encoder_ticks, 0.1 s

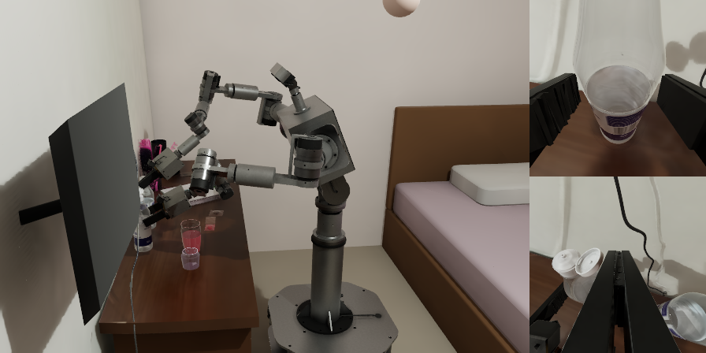R joints 37 83 -9 -67 50 64 83, 752 42 231, 78 26 -57, 32 -95 -1, 0. L joints -30 81 35 -90 -38 90 -137, 739 101 125, 89 16 -42, 17 -98 0, 72. Base. Camera 497 1689 848, -11 -93 -34, -99 12 0
2466,2991,1945,1288,2613,2772,2996,0,1711,2974,2451,1021,1615,3068,491,72,0,0,2048

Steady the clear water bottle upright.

2462,2991,1944,1292,2611,2769,2995,0,1714,2971,2455,1027,1618,3061,491,72,0,0,2048
